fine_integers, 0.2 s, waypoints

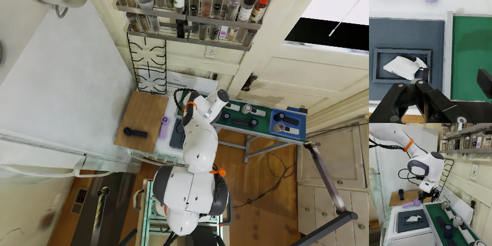R 507 -31 166, 5 37 -93, 99 -14 -1, 67. Camera 132 -7 1152, 31 3 -95, 6 -100 -1
50685,-3131,16581,-21617,-18737,-4081,6692

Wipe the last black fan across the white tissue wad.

47391,1681,16581,-21725,-18731,-4029,6702
